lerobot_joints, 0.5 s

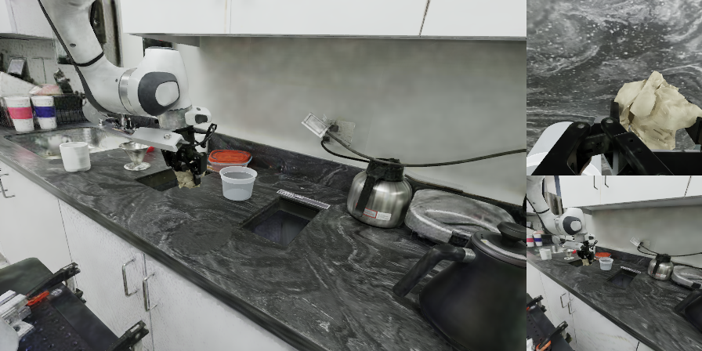R joints -3 3 11 -146 -5 160 5, 501 71 65, 19 1 -98, -11 99 -1, 60. Camera 11 -469 369, 80 47 -36, 54 -84 8
{"j1.pos": -2.6, "j2.pos": 2.6, "j3.pos": 10.5, "j4.pos": -146.1, "j5.pos": -5.3, "j6.pos": 160.4, "j7.pos": 5.3, "grip.pos": 68}

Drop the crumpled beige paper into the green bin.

{"j1.pos": 3.6, "j2.pos": 9.3, "j3.pos": 11.1, "j4.pos": -138.0, "j5.pos": -14.1, "j6.pos": 160.1, "j7.pos": 22.3, "grip.pos": 26}
